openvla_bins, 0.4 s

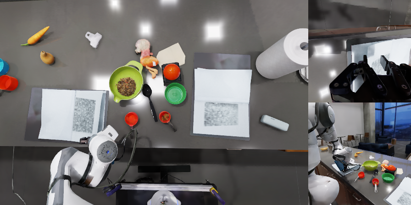R -327 193 805, -50 8 86, -87 -9 -49, 39. Camera 867, -6 -13 -99

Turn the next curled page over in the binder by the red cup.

113 122 105 128 128 127 115
